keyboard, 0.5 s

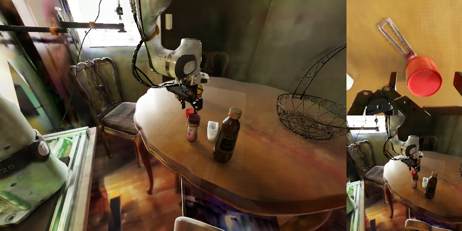R 93 378 616, 7 99 8, -68 -1 73, 81. Camera 414, 1 55 83, 100 -1 0

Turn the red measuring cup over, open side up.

> w1 x71
